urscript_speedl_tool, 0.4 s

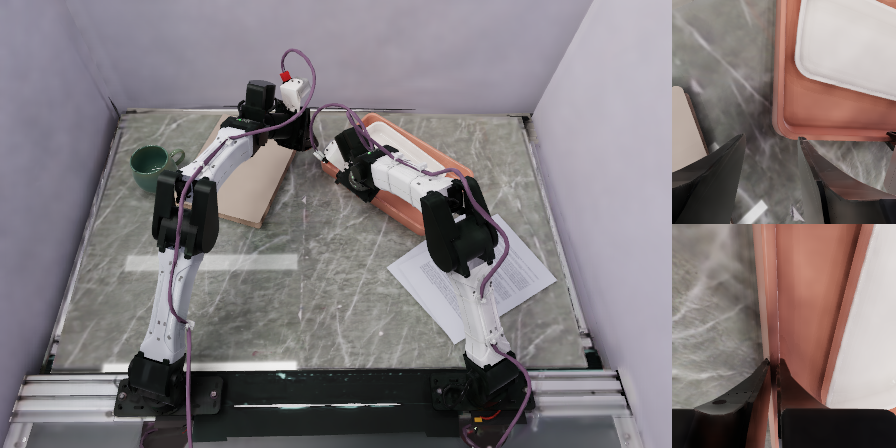R 97 927 664, -5 88 48, 60 -36 72, 7. L -50 861 778, 65 52 55, 75 -31 -58, 44. Camera 966, 2 85 52, 100 -2 0

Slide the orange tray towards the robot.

speedl(in_tool([0.001, 0.001, 0.000, 0.01, 0.01, 0.00]), a=5) # right
rq_move(255) # right
speedl(in_tool([0.000, 0.000, 0.000, 0.00, 0.00, 0.00]), a=5) # left
rq_move(127) # left
